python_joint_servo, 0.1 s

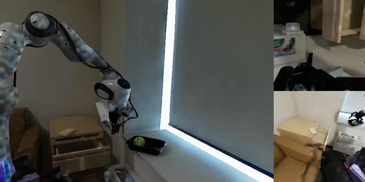R joints 4 24 -36 -125 65 125 -44, 527 -189 158, 33 45 -83, 49 67 56, 89. Camera -371 -820 530, 88 45 -13, 46 -89 2
arm.servo_j([0.070, 0.417, -0.633, -2.174, 1.138, 2.190, -0.771])
arm.gripper.move(0.089)

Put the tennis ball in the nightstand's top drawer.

arm.servo_j([0.111, 0.565, -0.716, -1.913, 0.845, 2.194, -0.505])
